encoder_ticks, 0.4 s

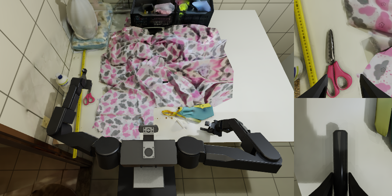R joints -59 99 88 -104 -35 55 11, 205 -447 35, 10 34 -93, 97 -25 1, 21. L joints 57 -61 -48 81 72 6 -74, 525 446 146, 43 -5 -90, -12 -99 0, 46. Camera -144 13 1210, 46 -1 -89, -1 -100 0
1381,3172,3046,867,1654,2669,2173,21,2701,1353,1497,2972,2867,2113,1206,46

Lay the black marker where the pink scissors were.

1393,3154,3065,888,1679,2652,2158,0,2701,1353,1497,2972,2867,2113,1206,46
